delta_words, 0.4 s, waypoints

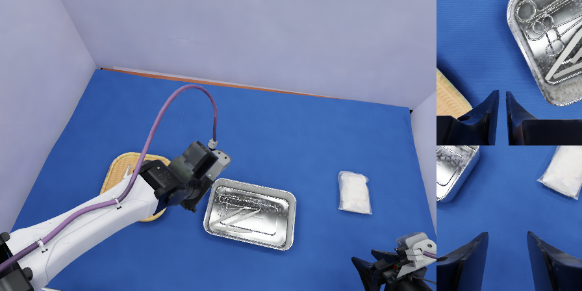R 326 607 38, -26 54 80, 95 0 31, 44. L -63 669 187, 22 93 29, 76 2 -65, 8. Camera 749, 0 89 45, 100 0 0

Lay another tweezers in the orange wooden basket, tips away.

R right 0 tipaway 0 close 1 L right 112 up 24 near 10 tipaway 5 cw 21 tipright 2 open 9
